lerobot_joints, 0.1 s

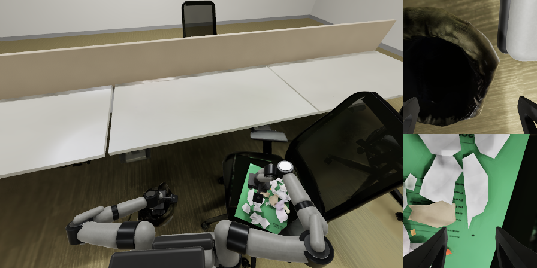R joints -66 105 -51 -115 -6 -68 -75, 276 -353 598, 1 -1 -100, 34 94 -1, 44. L joints -54 72 -75 -142 -6 59 -57, 295 174 395, -2 -1 -100, -100 0 2, 89. Camera -117 -48 1466, 68 -4 -73, -6 -100 0
{"right_j1.pos": -66.2, "right_j2.pos": 104.9, "right_j3.pos": -50.8, "right_j4.pos": -115.0, "right_j5.pos": -5.8, "right_j6.pos": -68.1, "right_j7.pos": -74.5, "right_grip.pos": 49, "left_j1.pos": -54.1, "left_j2.pos": 72.5, "left_j3.pos": -75.0, "left_j4.pos": -142.2, "left_j5.pos": -5.6, "left_j6.pos": 59.1, "left_j7.pos": -57.3, "left_grip.pos": 99}

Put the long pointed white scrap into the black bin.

{"right_j1.pos": -65.7, "right_j2.pos": 103.3, "right_j3.pos": -51.5, "right_j4.pos": -115.3, "right_j5.pos": -8.6, "right_j6.pos": -68.8, "right_j7.pos": -72.4, "right_grip.pos": 49, "left_j1.pos": -54.1, "left_j2.pos": 72.5, "left_j3.pos": -75.0, "left_j4.pos": -142.2, "left_j5.pos": -5.6, "left_j6.pos": 59.1, "left_j7.pos": -57.3, "left_grip.pos": 99}
